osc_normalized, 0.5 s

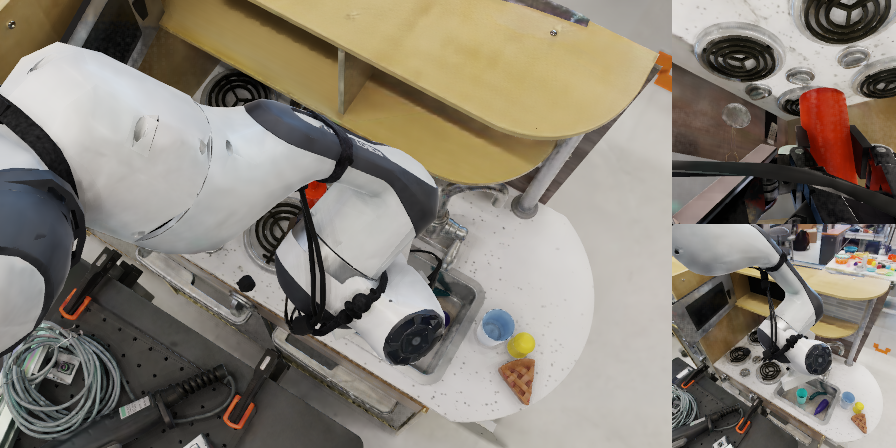R 574 -46 174, 39 62 -68, -85 53 0, 32. Camera 287 -270 1078, 29 19 -94, 56 -83 0

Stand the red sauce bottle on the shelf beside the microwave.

[0.103, -0.351, 0.509, 0.002, 0.002, -0.556, 1.00]
